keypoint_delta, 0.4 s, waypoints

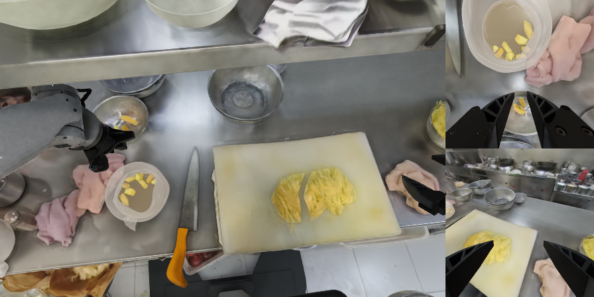R 420 546 199, -40 58 71, 87 -1 50, 89. L -282 664 306, 2 98 21, -98 6 -19, 33. Camera 773, 0 91 42, 100 0 0

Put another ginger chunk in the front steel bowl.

L543510450495499494497505472
